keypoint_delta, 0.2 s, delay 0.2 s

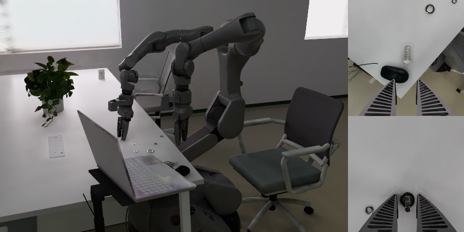R -290 793 1849, -14 98 -10, -57 0 82, 43. L 33 665 1505, 0 100 0, 50 0 87, 45. Camera 817, 0 34 94, 100 0 0

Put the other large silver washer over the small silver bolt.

R500493500501500497496499504 L500500500502500504498500496
